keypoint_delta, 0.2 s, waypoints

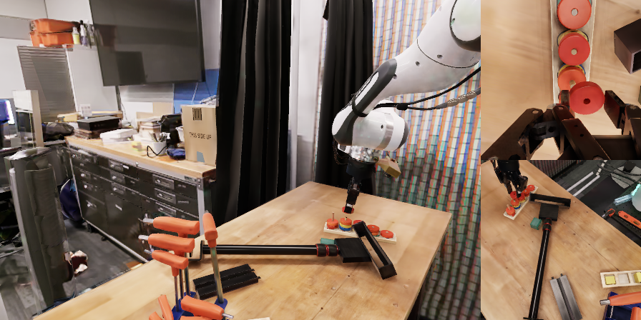R 339 381 837, -14 99 7, -40 1 -91, 35. Camera 475, -1 25 97, 100 2 0

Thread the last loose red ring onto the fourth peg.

R501517511481500468511499532
